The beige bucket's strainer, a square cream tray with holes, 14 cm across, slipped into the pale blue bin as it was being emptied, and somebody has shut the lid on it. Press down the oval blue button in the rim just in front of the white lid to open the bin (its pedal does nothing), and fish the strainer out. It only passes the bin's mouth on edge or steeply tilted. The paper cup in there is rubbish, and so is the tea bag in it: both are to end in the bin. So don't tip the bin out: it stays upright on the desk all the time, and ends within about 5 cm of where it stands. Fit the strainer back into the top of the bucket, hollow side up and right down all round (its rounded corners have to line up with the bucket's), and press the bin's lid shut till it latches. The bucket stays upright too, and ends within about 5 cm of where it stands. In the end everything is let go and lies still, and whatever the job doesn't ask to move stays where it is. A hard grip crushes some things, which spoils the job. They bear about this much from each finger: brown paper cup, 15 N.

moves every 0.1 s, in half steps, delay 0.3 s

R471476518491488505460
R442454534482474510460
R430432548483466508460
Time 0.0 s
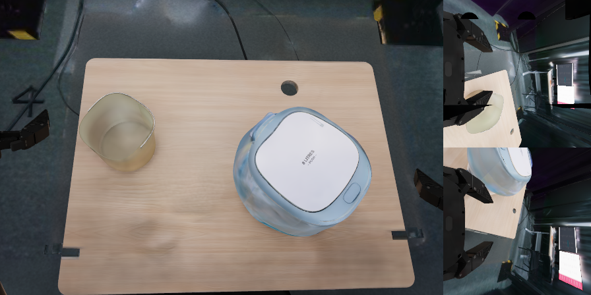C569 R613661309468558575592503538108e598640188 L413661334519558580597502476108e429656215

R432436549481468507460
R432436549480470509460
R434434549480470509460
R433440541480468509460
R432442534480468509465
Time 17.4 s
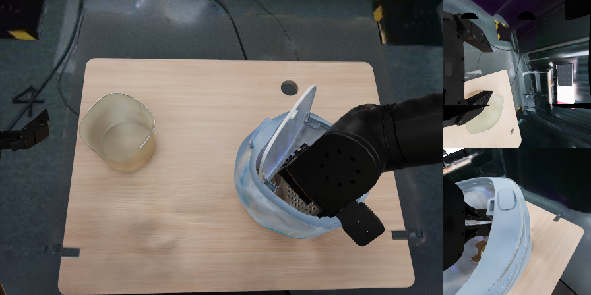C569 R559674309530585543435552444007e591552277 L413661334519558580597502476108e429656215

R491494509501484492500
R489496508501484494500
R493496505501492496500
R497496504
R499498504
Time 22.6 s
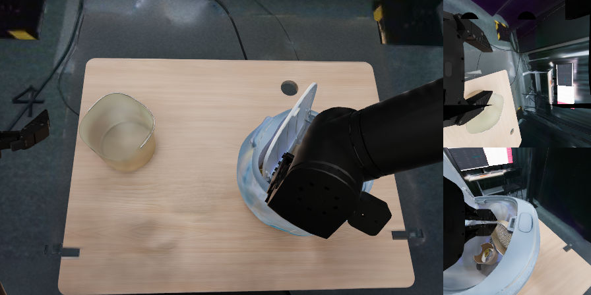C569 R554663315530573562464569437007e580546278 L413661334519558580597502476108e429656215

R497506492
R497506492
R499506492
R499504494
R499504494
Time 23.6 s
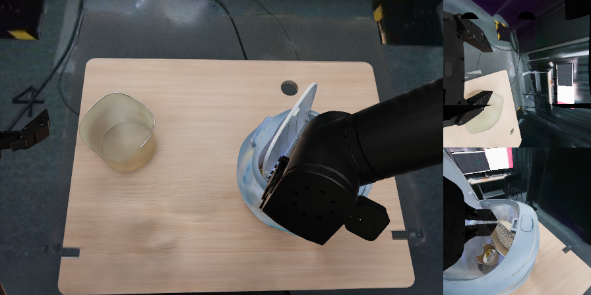C569 R553661314531571563465570438007e579545278 L413661334519558580597502476108e429656215

R504484499510508498494 L500500500500500500460
R510466498521514495494 L500500500500500500460
R507468491517518496494 L500500500500500500460
R506474489512522498494 L500500500500500500460e481496491
R503476490512524500494 L500500500500500500460e477494491
R506480487512526504494 L496502497500500502466
R506486487513522506494 L502502500500500500479
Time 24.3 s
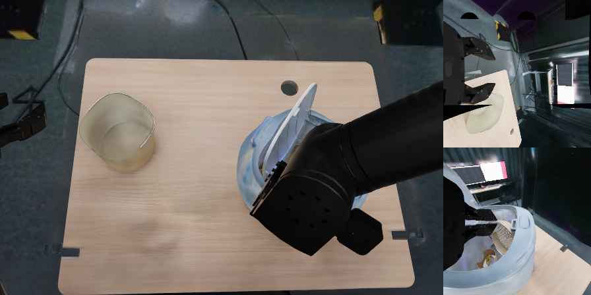C569 R555655313540563566461577450007e578545279 L414661334519557580597501476067e429656214

R506490489513518508494 L504500501500500498491
R506494487511516508494e484486496 L504498501500502502500e475494492
R506492489511516508494e477480495 L506496501499504504500e467490493
R509486491515518510494 L510492501499508508500
R510488485517524519494 L516488502499510510500
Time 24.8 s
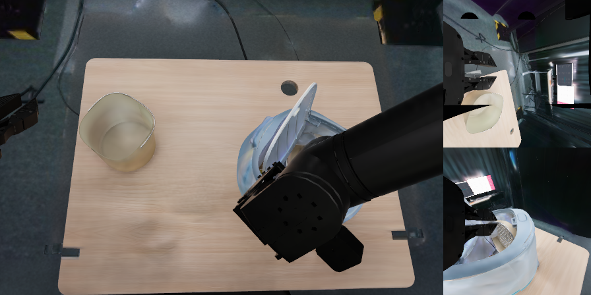C569 R556651309551558564449580469007e577546279 L414661334519557580597502476029e426656214

R511494483517526523494 L519484505498514512500
R509496483513524524494e504482488 L523480507498516514500
R506496485511524524494e496472485 L529476508499518518500
R507486491511524520494 L535474509499522520500
R508490489509526520494 L541472510499524522500
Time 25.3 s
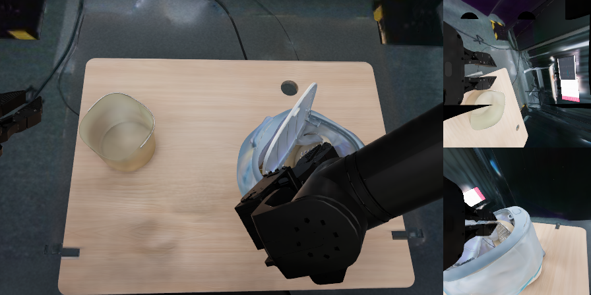C569 R557649306554558561432573491007e579545278 L417659334521560577594509468028e418653214

R504490488509526520494e503486492 L541468512498526524500
R502488488508524515494e489480490 L547468511498528524500
R503480492508522511494 L543468510498526524500
R503478492505520509494 L546468507498526524500
R503476492503520507494e498478486 L543468508500526526500
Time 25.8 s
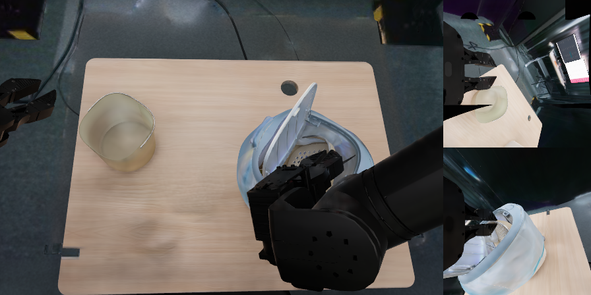C569 R559647302556563553420559514007e580541275 L426652336524566571582525449028e405646220

R505470495499520504494e497464477 L546470507500528526500
R508460499498516502494 L546470505500528526500
R511450496497522504494 L544470504500526524500
R514444488497528504494e518462462 L542470504500526524500
R514438490497520508494e529450444 L540470504502528525500
